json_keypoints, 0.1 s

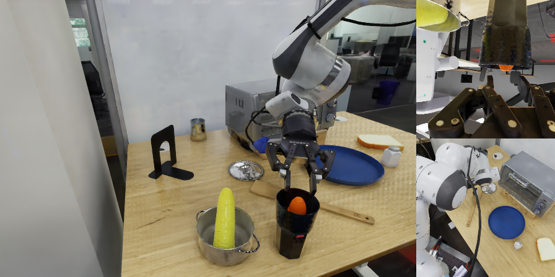R 433 191 156, -46 80 -39, -85 -52 -5, 42. Camera 304 548 417, 66 -63 -42, -70 -72 -3
{"arm": {"points": [488.6, 95.1, 202.5, 459.7, 206.7, 157.2, 406.9, 174.7, 154.1]}}

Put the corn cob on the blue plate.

{"arm": {"points": [504.5, 93.1, 232.1, 478.6, 200.9, 176.5, 424.9, 168.7, 174.4]}}
